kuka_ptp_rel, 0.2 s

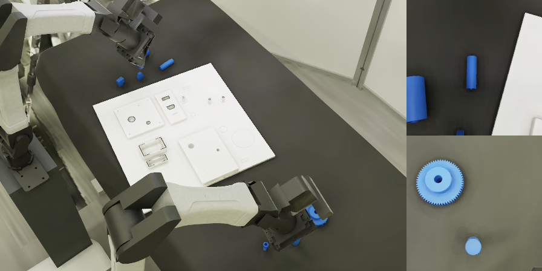R joints -16 98 64 -26 0 0, 363 -356 57, 48 -15 -86, -28 -96 1, 31. L joints 4 100 73 -29 -1 -1, 410 280 87, 55 5 -83, 9 -100 0, 11. Camera -62 -598 1098, 37 45 -81, 78 -63 0

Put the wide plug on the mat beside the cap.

R: GRIP(31.8)
L: PTP_REL {A1 2.62, A2 -0.33, A3 -0.41, A4 0.08, A5 0.23, A6 0.36}
L: GRIP(0.0)
